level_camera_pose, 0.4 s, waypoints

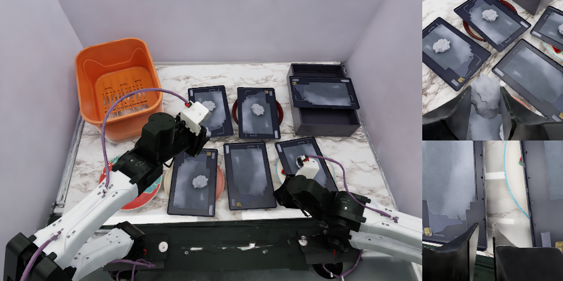R 224 794 256, -28 70 65, 94 34 3, 18. L -21 625 377, 65 33 68, 72 1 -69, 34. Camera 851, 0 87 49, 100 0 0
R556699314472570565594534503018 L495656344565533568572501431034

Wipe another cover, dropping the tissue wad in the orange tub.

R554697332469557576591540507019 L466656365536537586592499461028
